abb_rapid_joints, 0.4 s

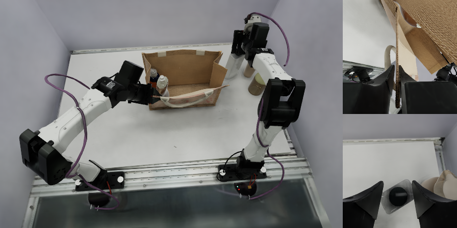R joints -7 109 87 -4 -3 -4, 557 -365 196, 90 -5 -44, -4 -100 2, 56. L joints -36 82 74 -46 6 -108, 280 38 210, 40 -42 -81, 82 -23 52, 6. Camera -142 7 866, 46 -3 -89, -7 -100 -1
T_ROB_R: MoveAbsJ [-7.2,108.6,87.5,-4.4,-3.3,-3.6], vmax, fine, tool0;
T_ROB_R: g_MoveTo 56.3;
T_ROB_L: MoveAbsJ [-36.2,82.5,73.6,-46.1,5.9,-107.6], vmax, fine, tool0;
T_ROB_L: g_MoveTo 5.9;

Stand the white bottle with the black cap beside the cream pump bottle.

T_ROB_R: MoveAbsJ [-7.5,108.4,86.8,-10.0,-3.8,-3.3], vmax, fine, tool0;
T_ROB_R: g_MoveTo 56.5;
T_ROB_L: MoveAbsJ [-35.8,82.2,72.7,-45.5,5.9,-107.9], vmax, fine, tool0;
T_ROB_L: g_MoveTo 0.0;
